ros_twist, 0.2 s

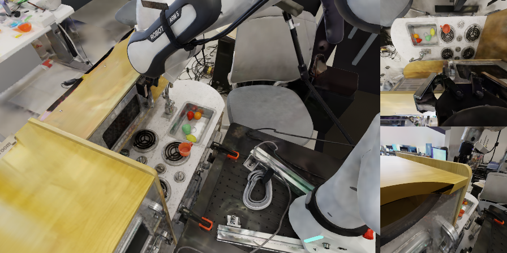R 611 -119 378, 19 0 -98, -5 100 0, 59. Camera 240 315 922, 27 -53 -80, -89 -45 -1

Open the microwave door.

twist: {linear: {x: 0.007, y: -0.001, z: -0.026}, angular: {x: 0.00, y: 0.00, z: 0.00}}
gripper: {position: 0.059}
